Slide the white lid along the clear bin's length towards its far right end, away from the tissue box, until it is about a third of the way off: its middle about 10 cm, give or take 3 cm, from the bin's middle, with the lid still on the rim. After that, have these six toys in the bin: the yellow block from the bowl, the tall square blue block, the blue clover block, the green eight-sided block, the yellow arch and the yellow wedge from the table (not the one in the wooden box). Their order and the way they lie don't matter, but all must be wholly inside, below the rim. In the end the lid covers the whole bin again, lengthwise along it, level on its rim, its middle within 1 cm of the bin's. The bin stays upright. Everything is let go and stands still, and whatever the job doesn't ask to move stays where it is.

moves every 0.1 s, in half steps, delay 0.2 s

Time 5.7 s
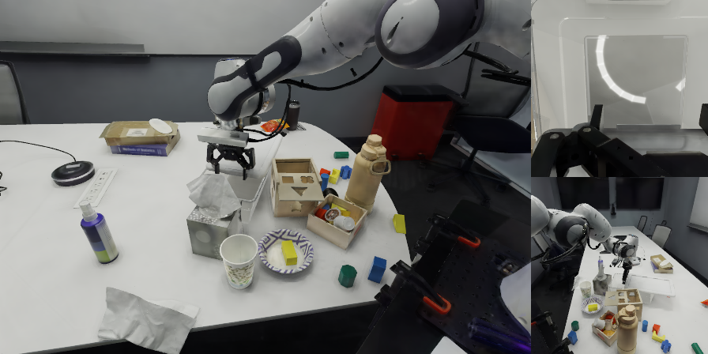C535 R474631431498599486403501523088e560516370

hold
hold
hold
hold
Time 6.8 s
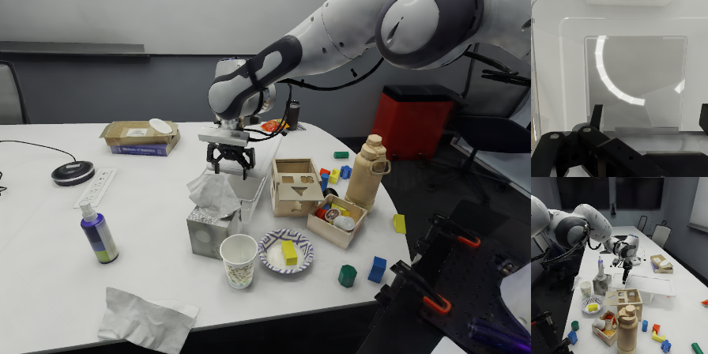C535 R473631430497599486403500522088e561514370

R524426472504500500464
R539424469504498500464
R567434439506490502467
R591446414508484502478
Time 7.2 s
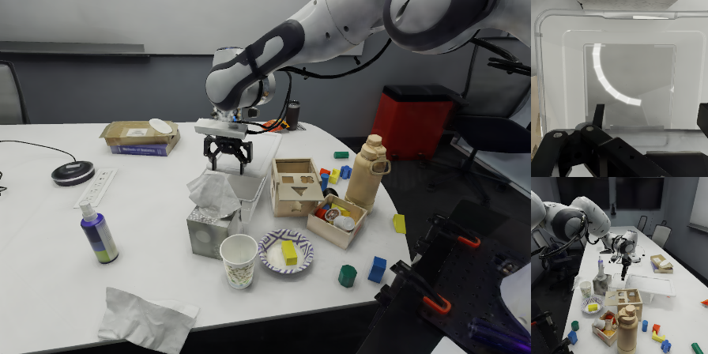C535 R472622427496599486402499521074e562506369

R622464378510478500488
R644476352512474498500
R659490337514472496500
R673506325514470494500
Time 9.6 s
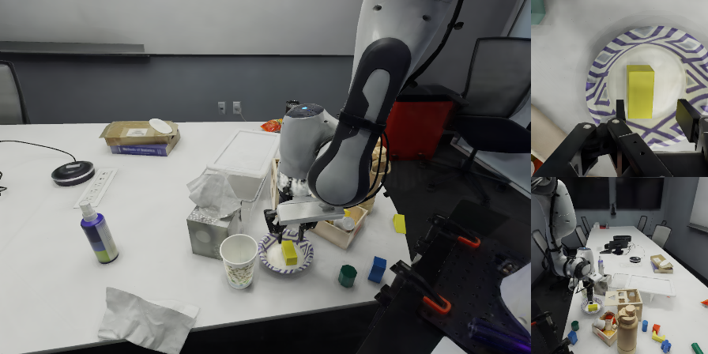C535 R518639375500600501401500483052e566477351

R504494498
R502494500
R500494500
R500496500
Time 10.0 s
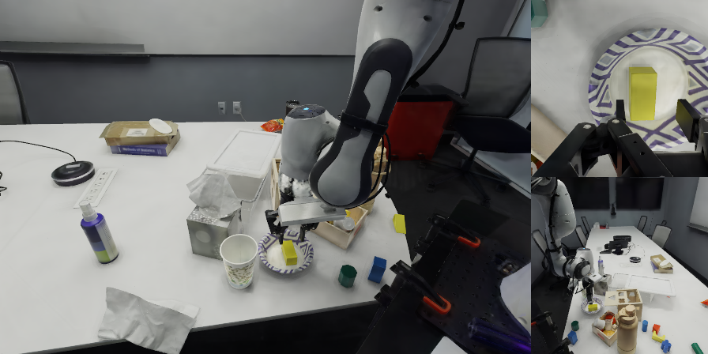C535 R518639375500600500401500484052e566476351

hold
hold
hold
hold
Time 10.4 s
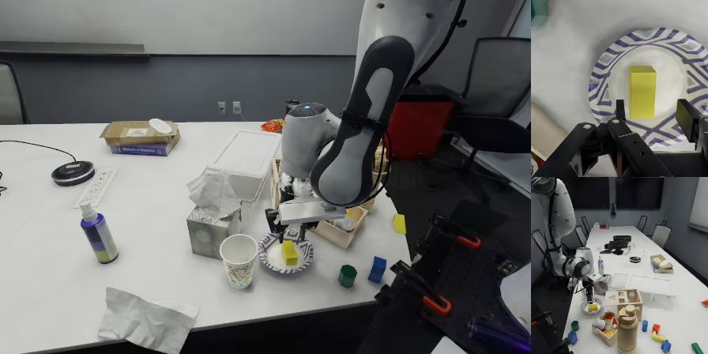C535 R518638375500600501401500484052e566477351

R498534504
R496564506500498500500
R498582506
R494594506
R490586508
R486574510
R484552510
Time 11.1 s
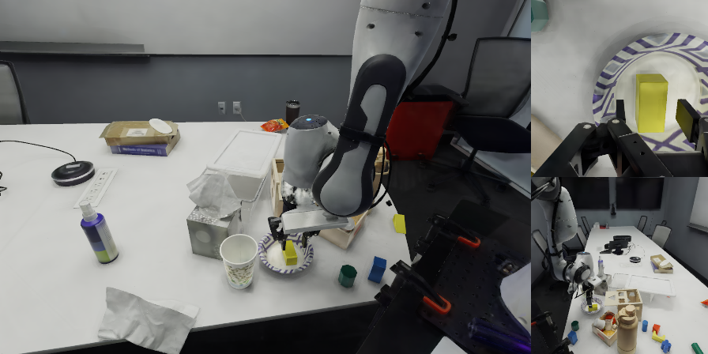C535 R520648374501600500401501483052e563482353

R482536512
R484524512
R484520510
R486518510502500500460
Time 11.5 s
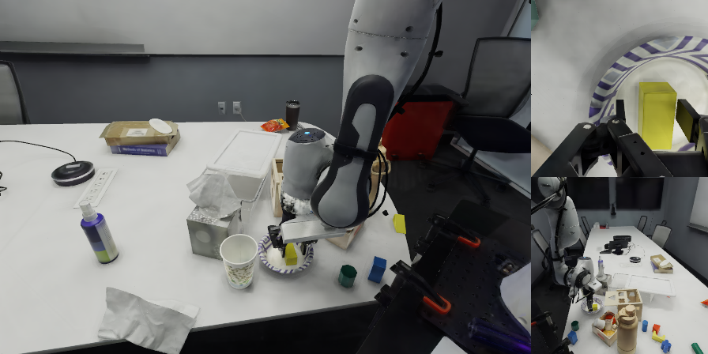C535 R520651375501600500401501483052e560486354

R488518508502500500460
R490516506500500500460
R494512504500500500461
R500478500498502502471
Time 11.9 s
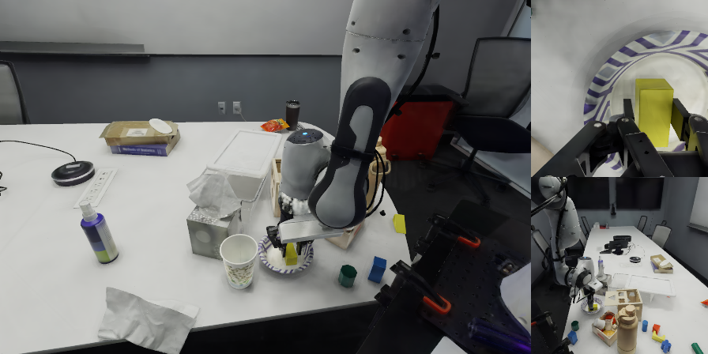C535 R519652375501600501402501483029e560487354

R506450496496502502471
R492402500496508500471
R482356502496512500490
R460322511494520494490
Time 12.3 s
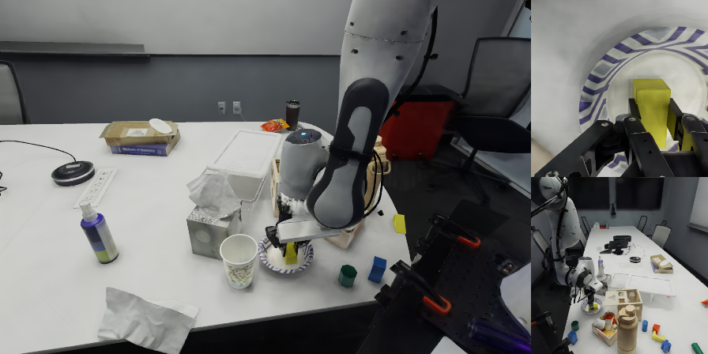C535 R517650376499600501401500483029e561484353

R446308519492524492490
R437318535492528490490
R433340551492528492490
R427382581492530492490
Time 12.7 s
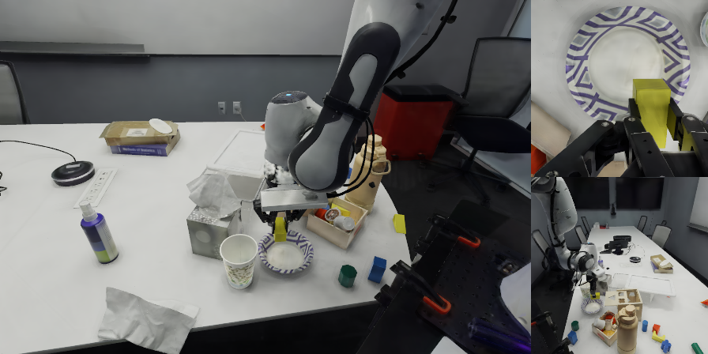C535 R507627381502600500400502493029e568474350

R420418605492530492490
R406452616492530490490
R392476622492530488490
R388502610492526490490
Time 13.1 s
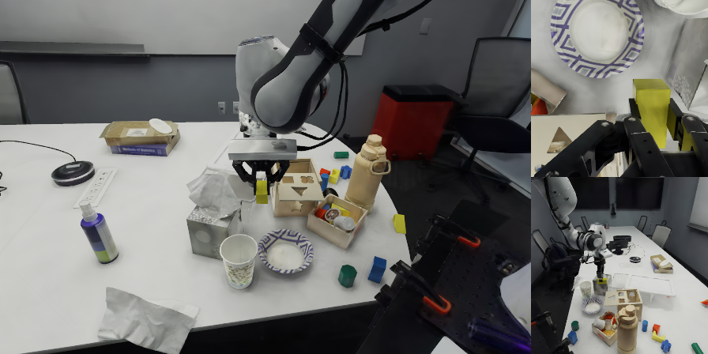C535 R494609398507600500401507508029e569473350

R386522598492524490490
R405544576494520492490
R419558559494518494490
R445584535494512498490
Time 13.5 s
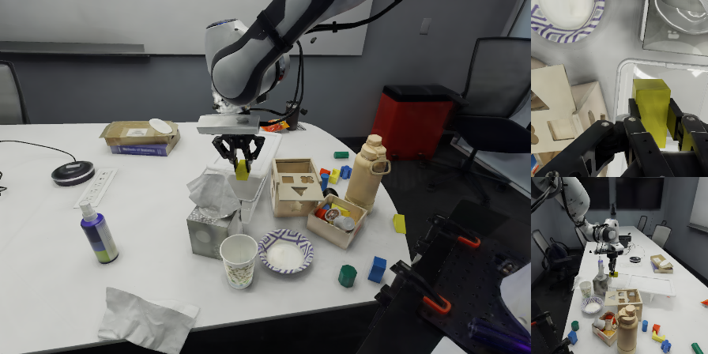C535 R481610414512599500402511519029e562487355

R466604519494508500490
R492620514488502502490
R506628514484500502490
R514620516482498502490
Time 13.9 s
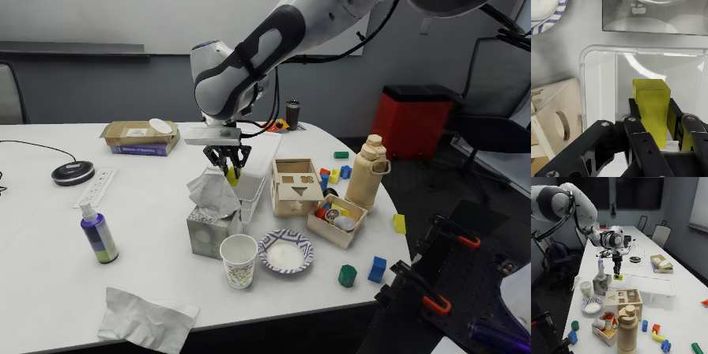C535 R478626417514599498403514522029e556502360

R516608518482498500490
R512592512488500500490
R510578502492504498490
R506554494492504498490
